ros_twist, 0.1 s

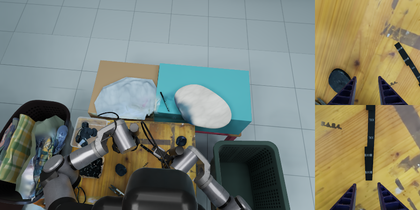R 297 -57 59, 17 29 -94, 87 -50 0, 30. L 348 139 114, 14 5 -99, 39 -92 1, 32. Camera 45 -21 1286, 42 2 -91, 6 -100 0

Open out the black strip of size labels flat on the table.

right_twist: {linear: {x: 0.019, y: -0.023, z: -0.002}, angular: {x: -0.02, y: -0.02, z: 0.00}}
right_gripper: {position: 0.030}
left_twist: {linear: {x: -0.004, y: -0.011, z: -0.008}, angular: {x: -0.04, y: 0.03, z: 0.04}}
left_gripper: {position: 0.032}
